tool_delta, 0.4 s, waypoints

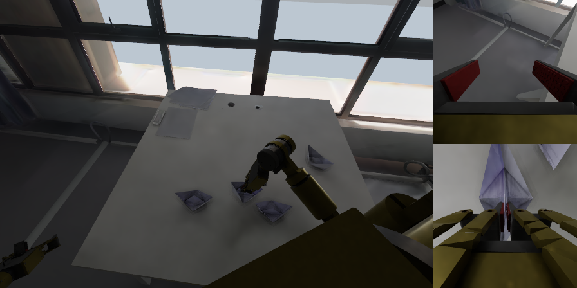R 123 768 482, -23 96 17, -23 12 -97, 4. L -624 778 263, -32 68 66, 91 1 43, 83. Base. Head -24 46. Camera 845, 0 71 70, 100 0 0

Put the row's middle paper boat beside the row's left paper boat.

R462555517497499490502 L500500500 B500500500 E500500
